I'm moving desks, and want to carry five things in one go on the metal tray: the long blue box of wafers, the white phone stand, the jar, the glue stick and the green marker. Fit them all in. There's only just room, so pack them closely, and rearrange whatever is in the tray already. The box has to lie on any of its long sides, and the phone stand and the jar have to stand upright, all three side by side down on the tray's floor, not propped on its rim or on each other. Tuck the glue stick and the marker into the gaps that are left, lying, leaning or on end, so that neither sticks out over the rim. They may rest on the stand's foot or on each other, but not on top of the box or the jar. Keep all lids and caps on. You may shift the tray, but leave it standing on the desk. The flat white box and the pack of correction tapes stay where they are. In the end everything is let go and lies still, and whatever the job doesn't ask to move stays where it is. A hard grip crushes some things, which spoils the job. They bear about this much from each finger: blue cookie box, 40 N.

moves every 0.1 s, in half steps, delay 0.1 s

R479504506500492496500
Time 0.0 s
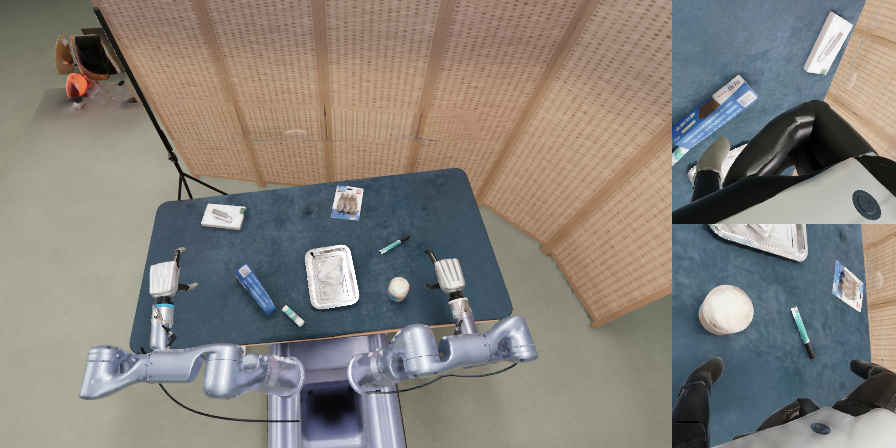C559 R572784376457575551494441581105e605726302 L375765368528572563472443577105e370706284

R457508510501484492500
R437512515499476490491
R432516516499474488491
R441512515501478490500
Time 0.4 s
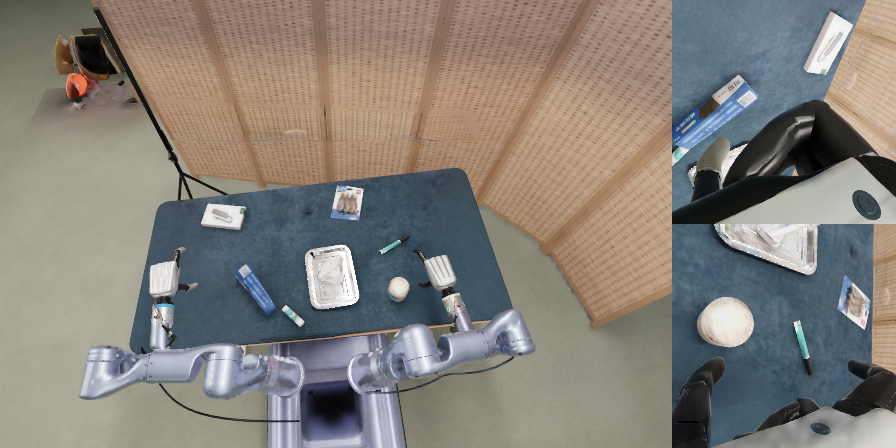C559 R563785378456577546481442579100e605726306 L375765368528572563472443577105e370706284

R441514515501478490495
R434516516499474488494
R438512517499476488500
R440512517501478488495
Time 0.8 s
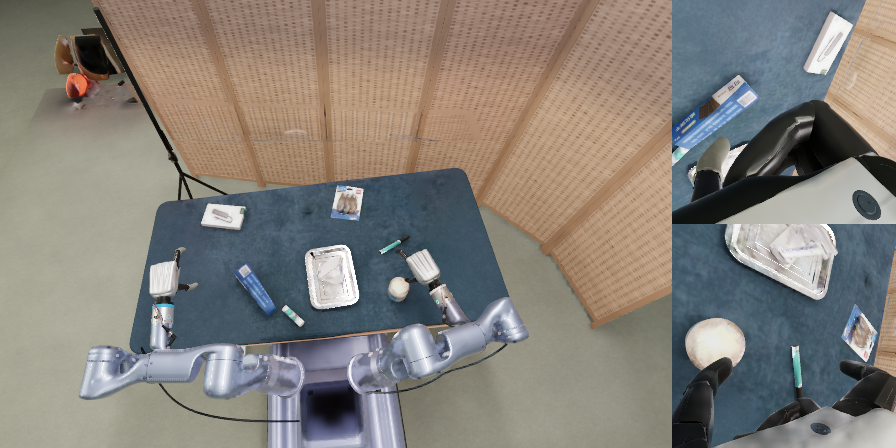C559 R549788382455581537462445574092e602726314 L375765368528572563472443577105e370706284

R434514516501476488495
R439512515499476490500
R439512515499476490494
R436514517501476488494
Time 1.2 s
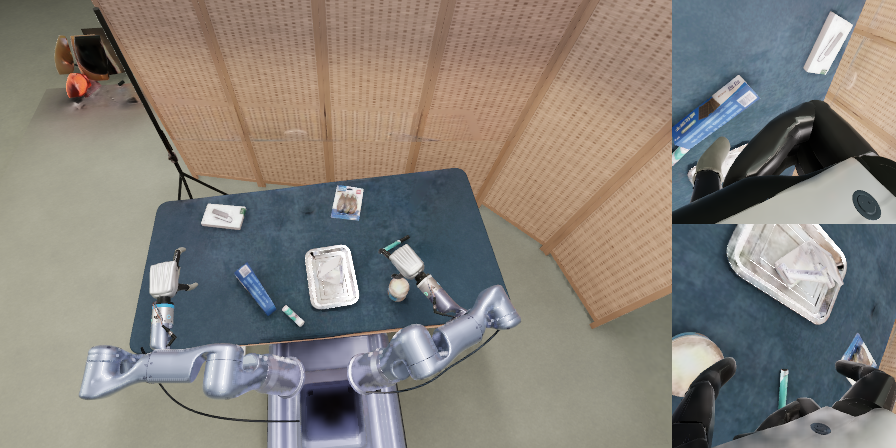C559 R537791385456585530446448566082e598725322 L375765368528572563472443577105e370706284

R439514515501478488500
R439512515501476488494
R434514516499474488494
R441512515501478490500
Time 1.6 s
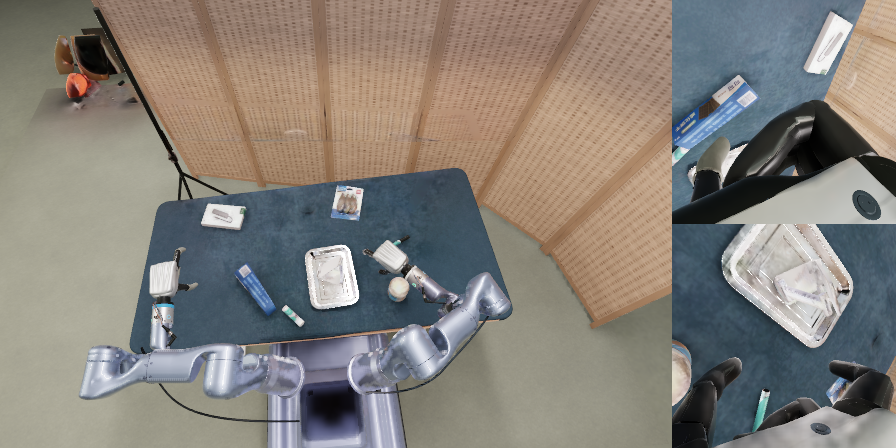C559 R524794388458588523432453556073e593724331 L375765368528572563472443577105e370706284

R441514515501478488495
R432514516499474488494
R438512517501476490500
R446512515503480490495
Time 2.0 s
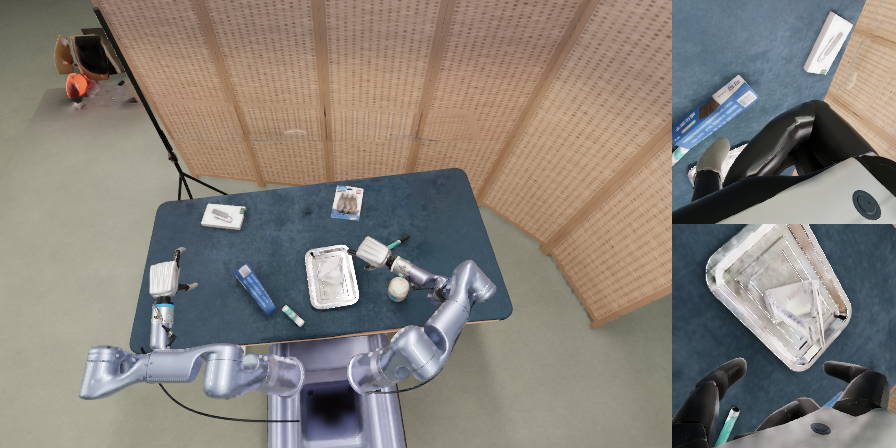C559 R512796391461591516420458544067e585723339 L375765368528572563472443577105e370706284

R453512512501482490495
R457508510501484492500
R467508509501488492500
R473508506501490494500
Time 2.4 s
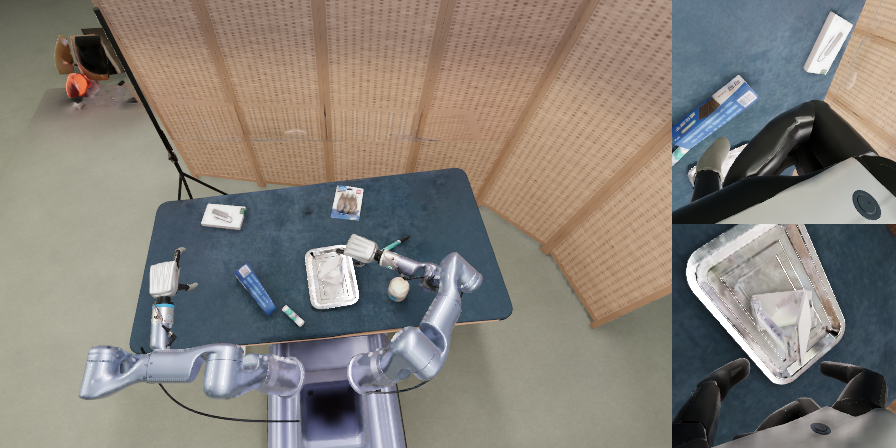C559 R503798393465593512414463535060e579723345 L375765368528572563472443577105e370706284

R486504503500494496500
R488504503500494496500
R486504505500494498500
R484502505502494498500
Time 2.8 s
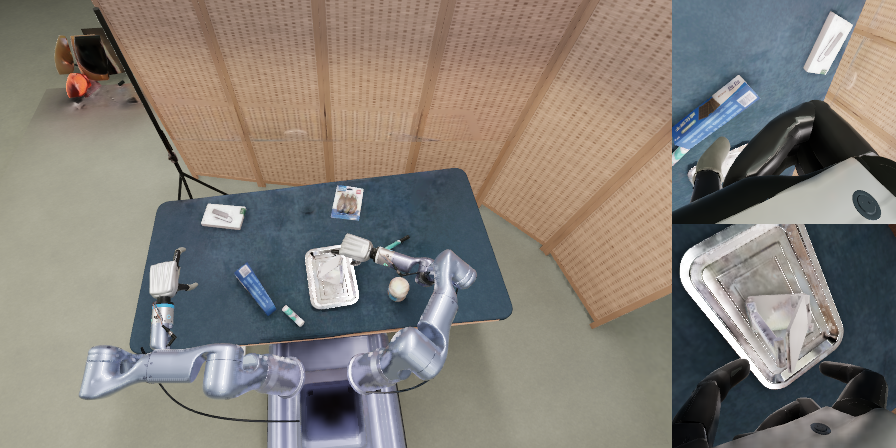C559 R500798394467594511412465531060e575723347 L375765368528572563472443577105e370706284

R486504503500494498500
R484504503500494496500
R486502505502494496500
R490502501
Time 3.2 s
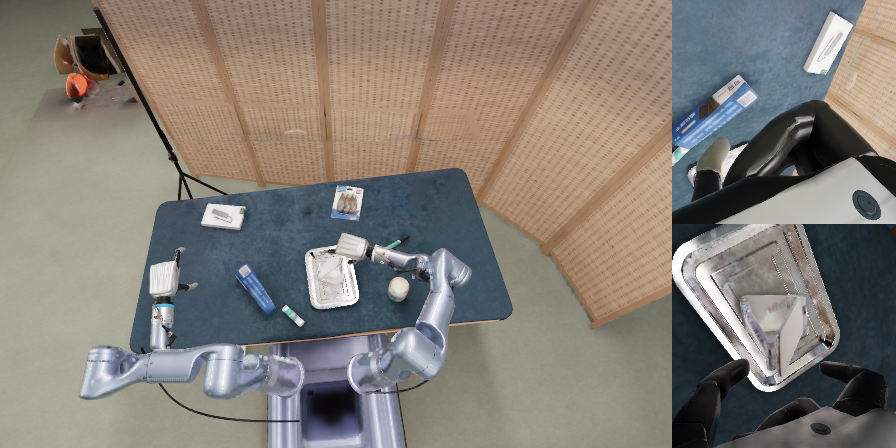C559 R497799395468594510410467528060e573723348 L375765368528572563472443577105e370706284

hold
hold
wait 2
R498524500
R496546500
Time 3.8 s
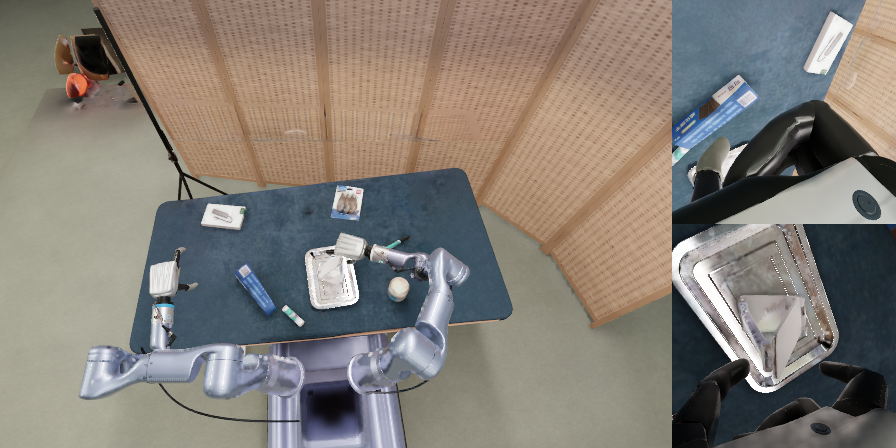C559 R497800395468594510410466526060e571726348 L375765368528572563472443577105e370706284

R496556498
R498552498
R500536498
R500522498
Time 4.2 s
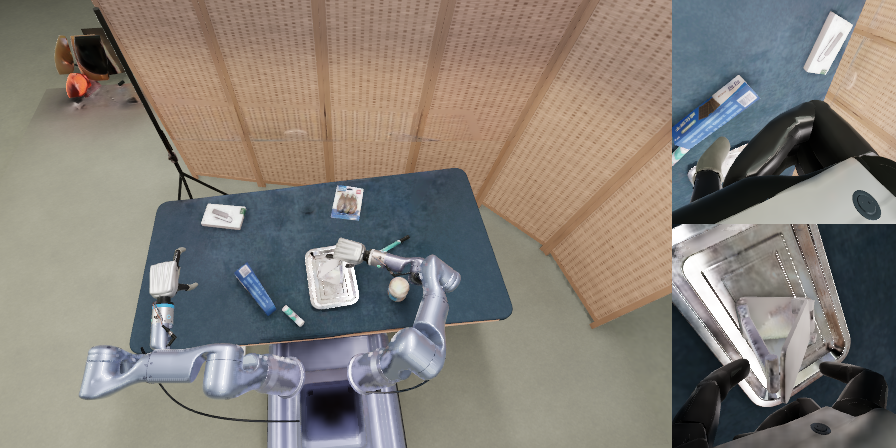C559 R496810395468594510409467526060e568733348 L375765368528572563472443577105e370706284

R500508500498502500460
R502504500498502500460
R502502500500500500483
R502500500500500502489
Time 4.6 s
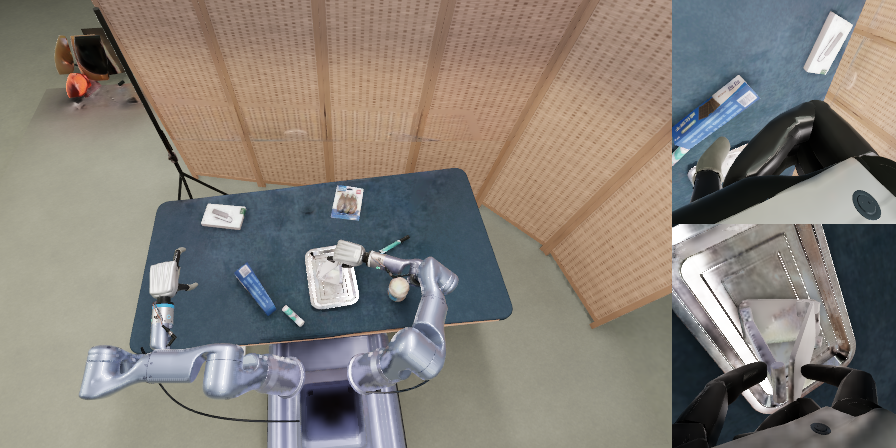C559 R496811395469594510409467527029e568735347 L375765368528572563472443577105e370706284

R502500500500500502489
R502500500500502500489
R502478500
R502456500
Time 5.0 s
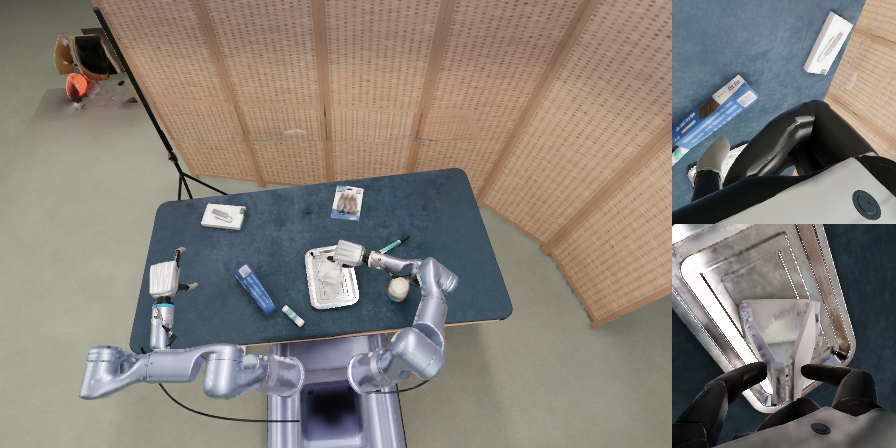C559 R496811394469595509409468527029e569733347 L375765368528572563472443577105e370706284

R499444506
R498446504
R498468502
R498486504
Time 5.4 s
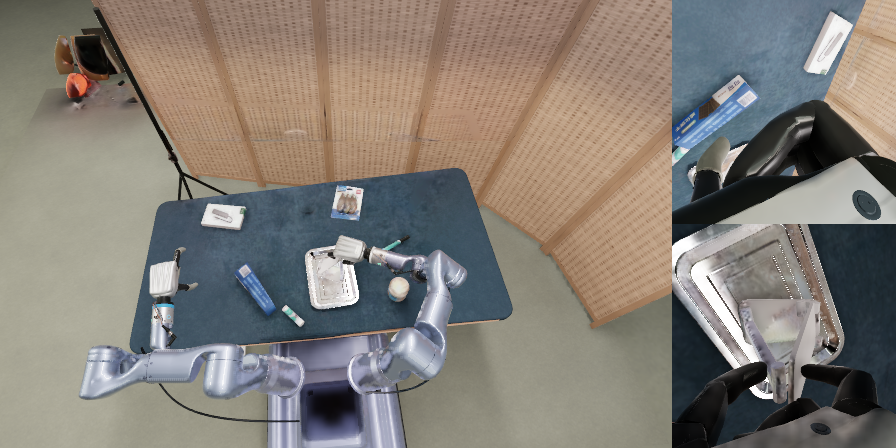C559 R497802394469594510410467528029e571726348 L375765368528572563472443577105e370706284

hold
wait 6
R500500500500506502490 L510512501499506506500
R500500500500512500490 L520524504497512514500
R504502496498524500490 L536540507496518522495
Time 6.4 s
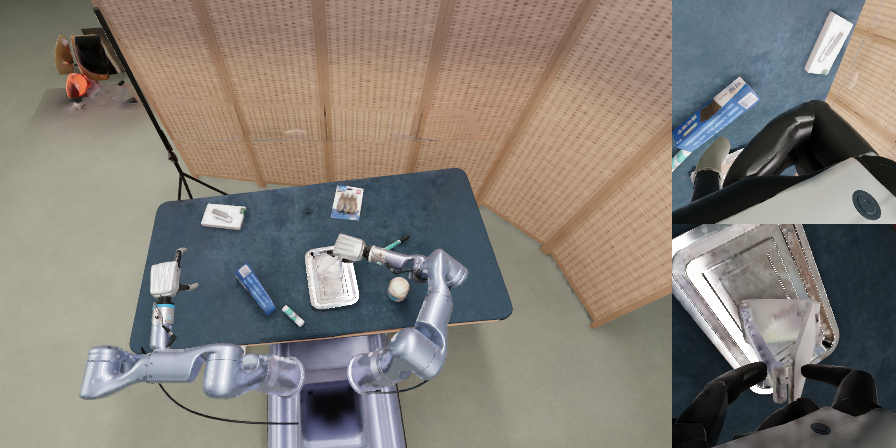C559 R496801395469594512411467530029e573725347 L377767369527574562477443579105e369707285

R504502496498534500490 L543550508496524526495
R505504492494538501490 L548556506494526528495
R503502490494538503490 L545556508495524530500
R501502490496540504490 L547554508496526528500
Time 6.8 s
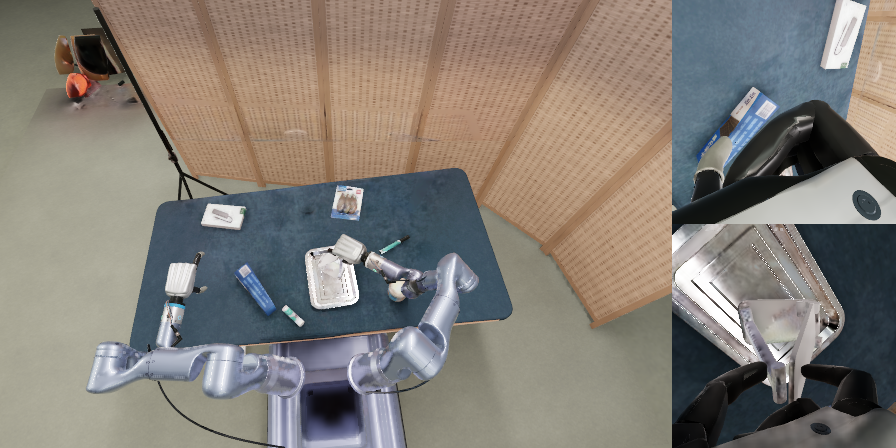C559 R498801397475594522421467552029e579727343 L385778370520581555503443582100e369713289

R497504488494538505490 L547554508494526528500
R495504488493538507490 L545554508494526528494
R497500492496540506490 L548556506494526528494
R495500490496538506490 L548556506495524530494
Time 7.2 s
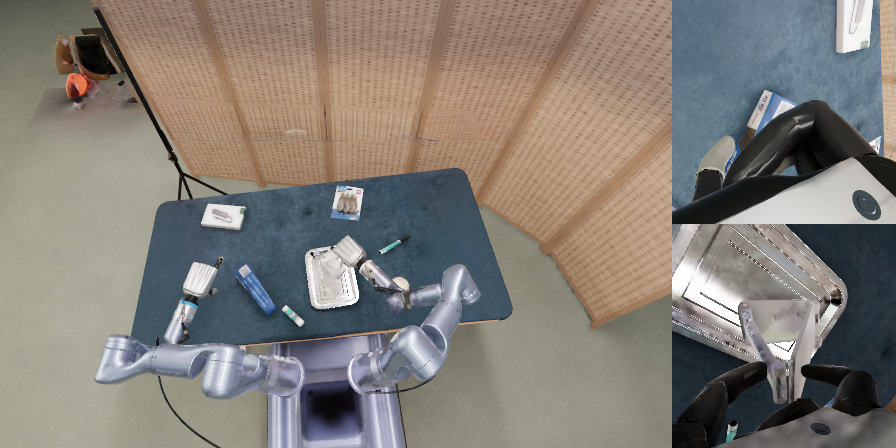C559 R499802396481594527439467572029e580737339 L394789372512586549529450581093e370718294

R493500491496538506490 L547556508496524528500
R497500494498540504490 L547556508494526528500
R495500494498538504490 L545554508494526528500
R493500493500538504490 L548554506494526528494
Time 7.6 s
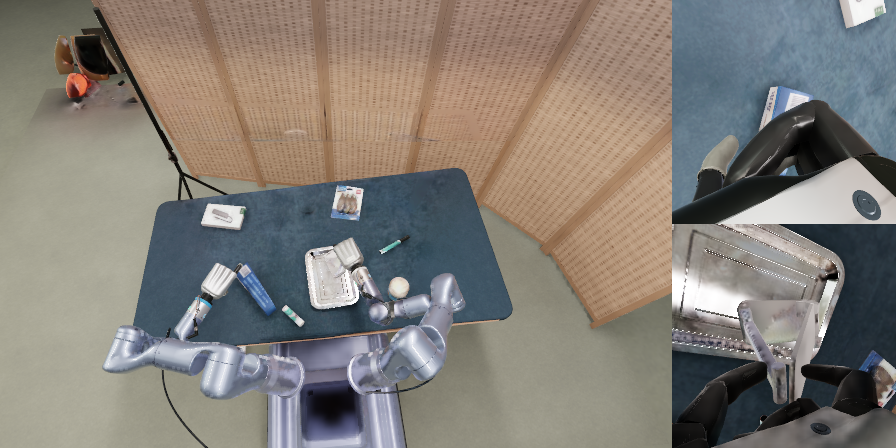C559 R499802396489594531462467586029e572749337 L403800374502589545553461576090e371721300

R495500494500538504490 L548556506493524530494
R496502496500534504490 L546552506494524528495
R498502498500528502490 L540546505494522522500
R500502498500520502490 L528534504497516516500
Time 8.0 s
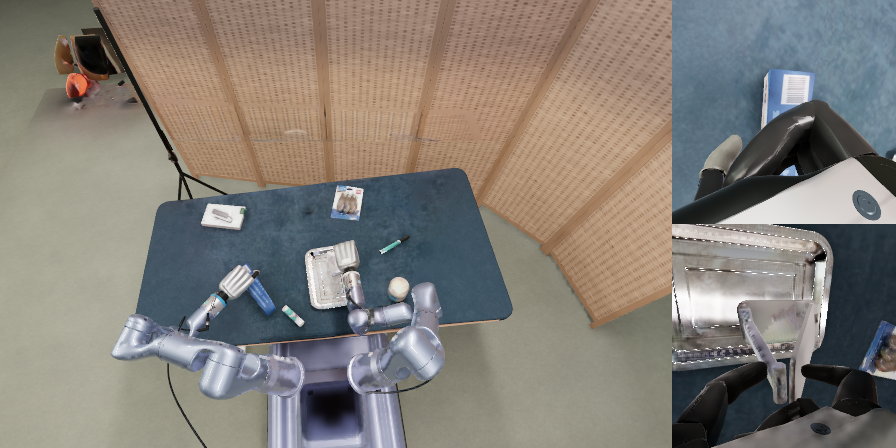C559 R500802395496594533485467593029e560758335 L412810375492590542571476566082e373723307

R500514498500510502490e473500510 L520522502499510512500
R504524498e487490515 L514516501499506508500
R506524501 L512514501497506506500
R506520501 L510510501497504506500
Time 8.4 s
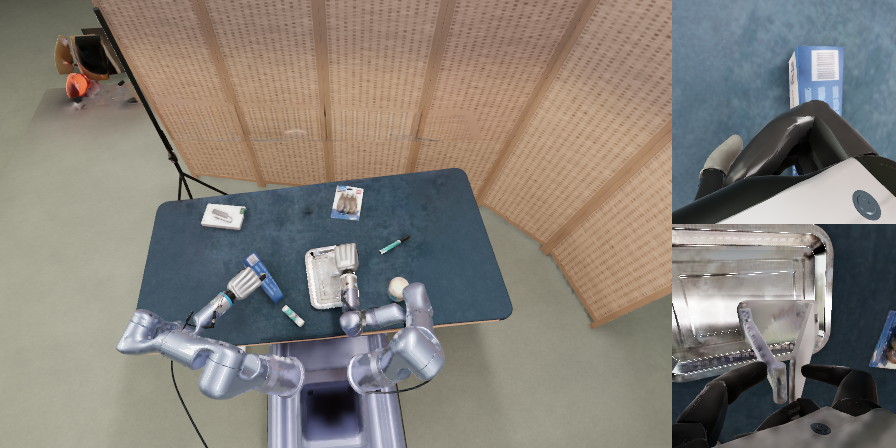C559 R500806395496594533490467594029e556759336 L415814375488590542576481563082e374724310

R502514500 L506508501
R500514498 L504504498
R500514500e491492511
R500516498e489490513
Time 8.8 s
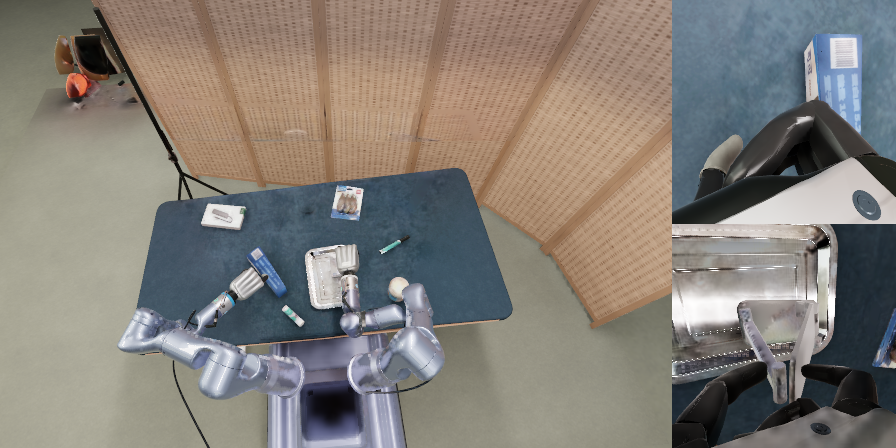C559 R501808395496594533490467594029e555760336 L416815375487590541576483562082e375724310

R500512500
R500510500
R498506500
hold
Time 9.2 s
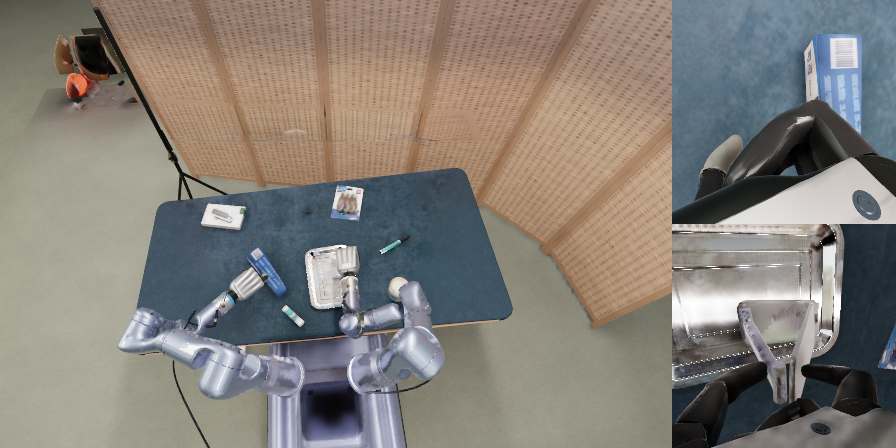C559 R501811395496594533490467594029e554759337 L416815375487590541576483562082e375724310

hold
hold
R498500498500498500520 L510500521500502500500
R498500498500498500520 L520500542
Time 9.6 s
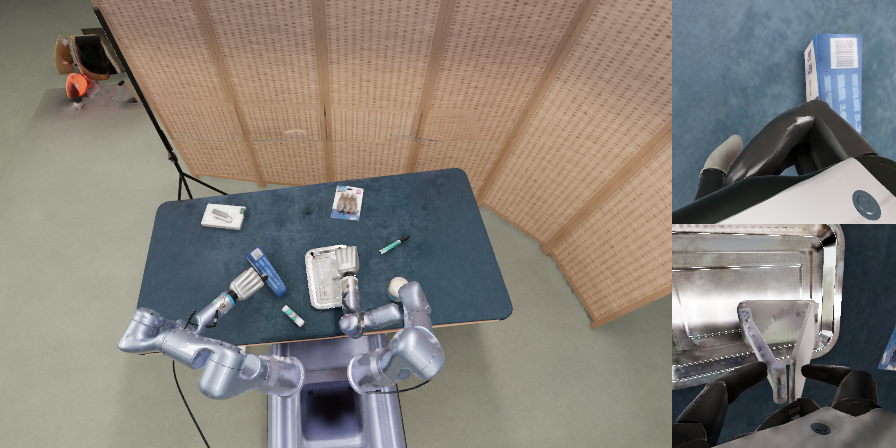C559 R501811395496594533489466594029e554759337 L416815376487590541577483562082e376724312

R500500500500500500510 L529498561502504500500
R502502500498500500505 L533500565
R500502498e491488513 L529498559
R500482500e492480519 L524512546
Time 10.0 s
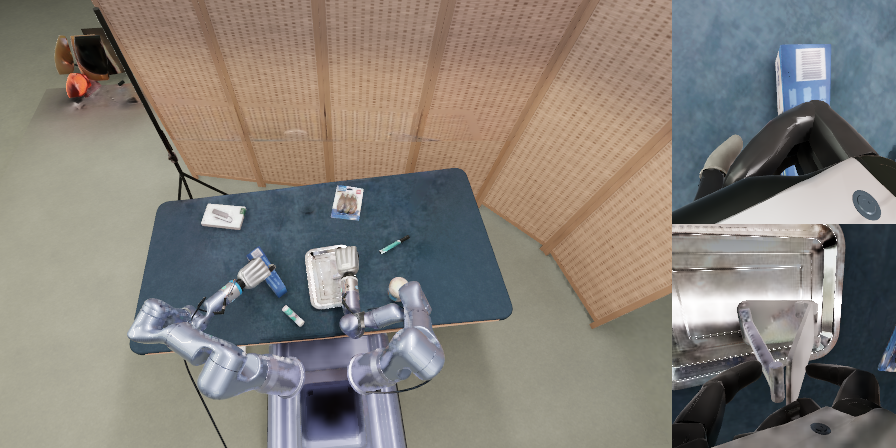C559 R501811395496594533489467594038e554758337 L422815387488590542578483560082e379726317

R500460500 L519526542500502500500
R508450503500498500500 L512540523
R512450503496494500500 L503546508
R520452506492490497500 L500538496
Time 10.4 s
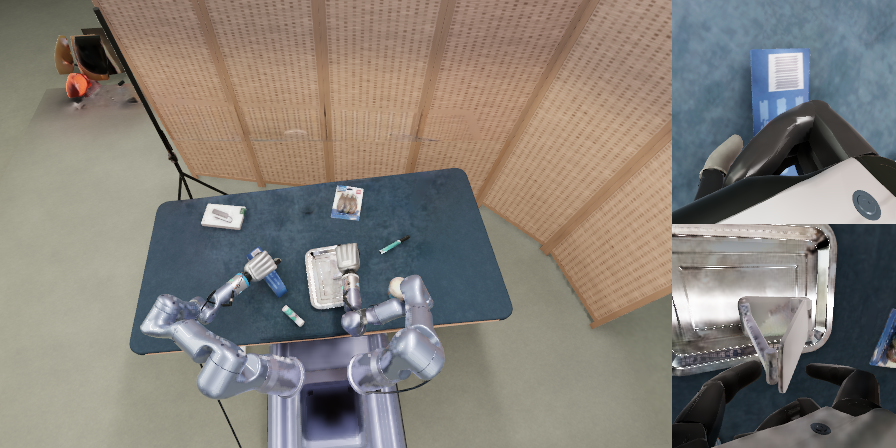C559 R502803395497595532486468594038e557752341 L425822394488590542578482560082e383732322

R523452508492486497500 L498522496
R531460509488484497500 L498508498500500500461
R536468507486480495500 L498504498500500500461
R540472507486478495500 L498502500500500500489
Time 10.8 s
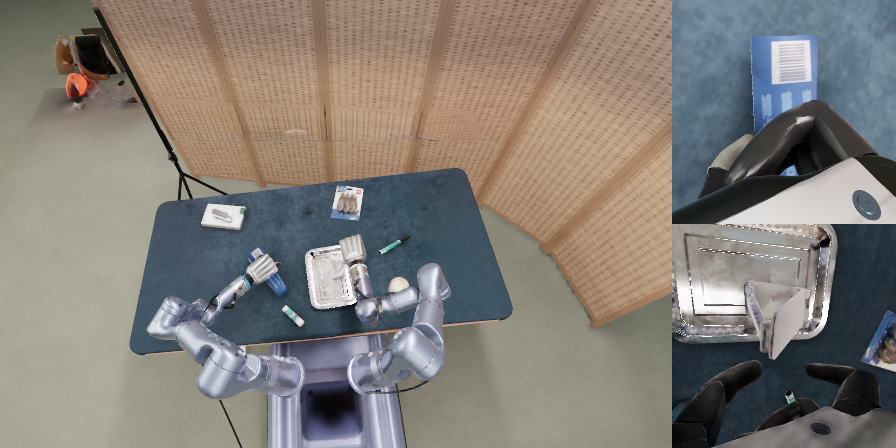C559 R507795396496597524474476593038e569738344 L425824394488590542578483560048e385736322

R542474508484480495500
R543474510484480495500e559386489
R539472509486480495500
R538478507491484493500 L498484498500500500507
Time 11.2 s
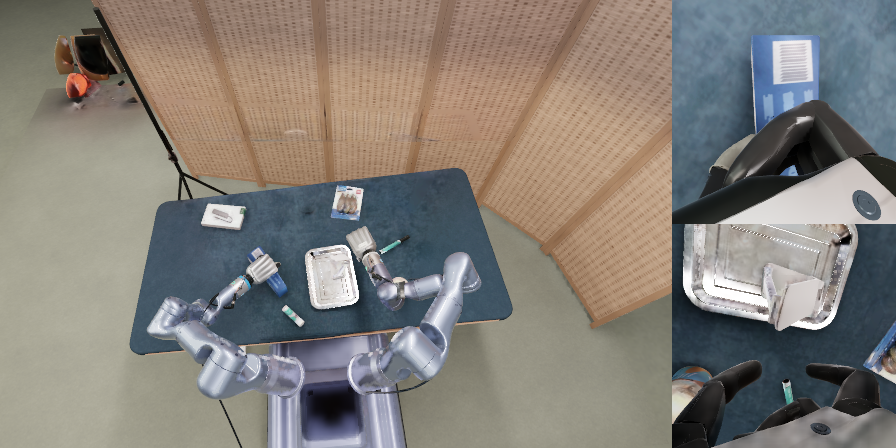C559 R514790398496599513459487590038e581720343 L425825394488590542578482560048e384735322

R528484506492488495500 L498472498
R522490506492492497500 L498466504
R518492506494496497500 L499474506
R512494503496498500500 L500478504
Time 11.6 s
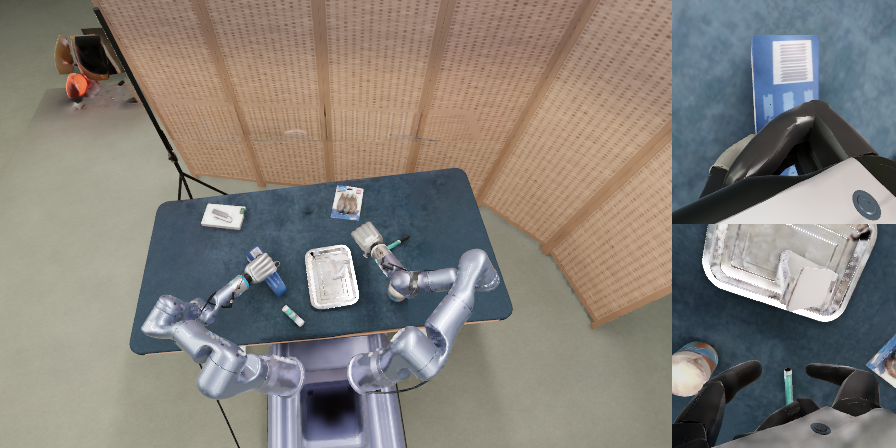C559 R518788399498600508452492587038e586709339 L425820393488590542578483560048e383731322

R508494503 L500482502
R508496503498498500500 L500480504
R508496503 L502480504
R508496503498498500500 L501480506
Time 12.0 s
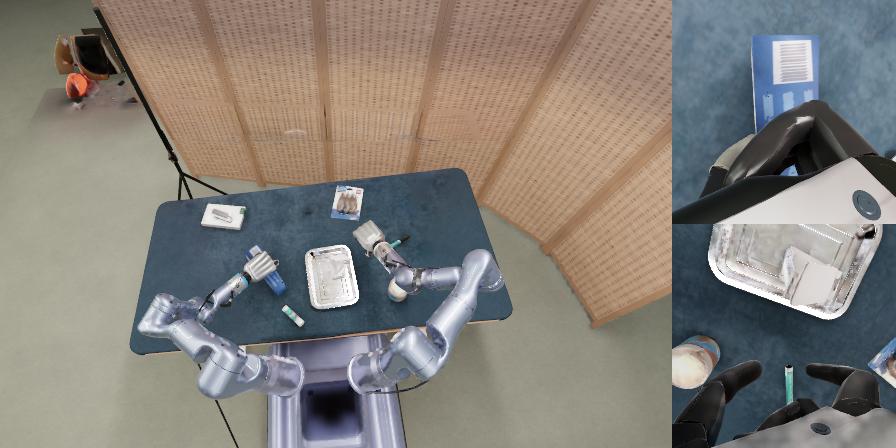C559 R519787399498600507450493586038e587706338 L425817393488590542578483560048e382728322

R508496503 L502482504
R506496503 L500488504
L500494504
L500496504
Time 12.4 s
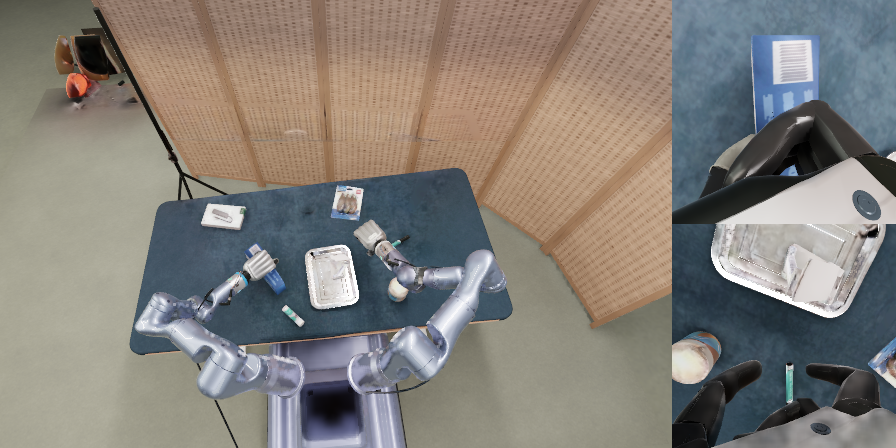C559 R520786399499600506449494586038e588705337 L425815393488590542578483560048e381727321

L502496504
L500496504
L500496504
L500496504
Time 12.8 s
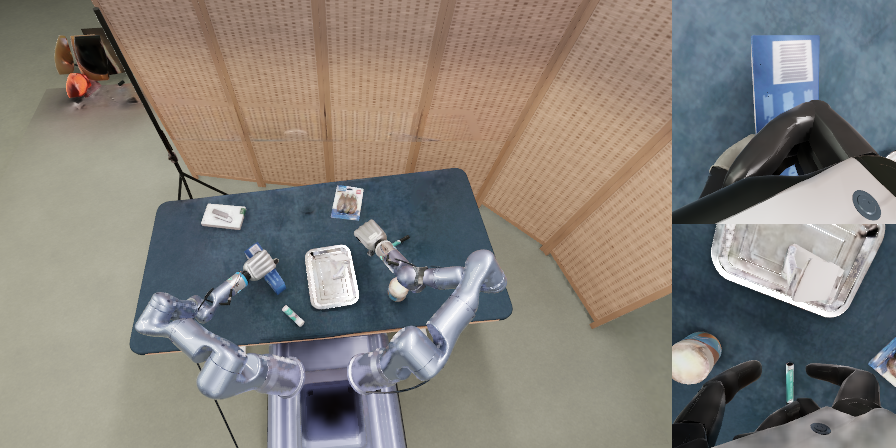C559 R520786399498600506449494586038e588705337 L425815393488590542578483560048e381726322

L502496502
hold
hold
hold
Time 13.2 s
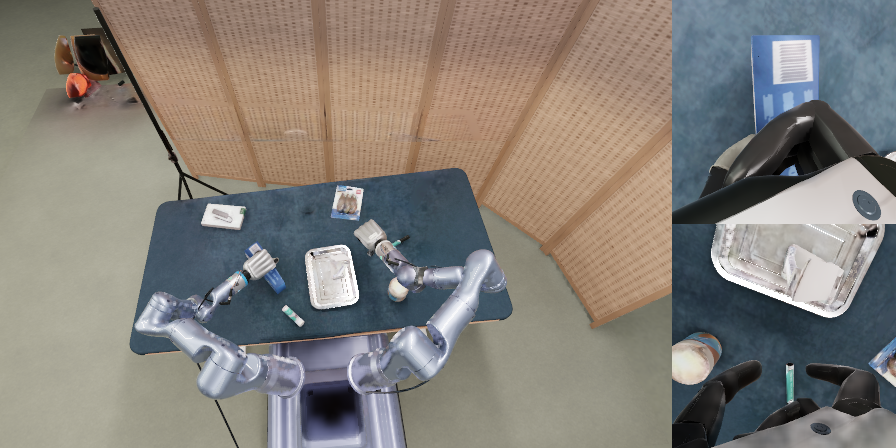C559 R520786399498600506449494586038e589705335 L425815393488590542578482560048e382726322

hold
R513510489498492500509 L526498498500510500500
R528520478498484500509 L551494496500520500500
R545532470496480498517 L569494496500526500500
R549534468496480496514 L573494494500528500500
R549534468498480496508 L573494494500528500500
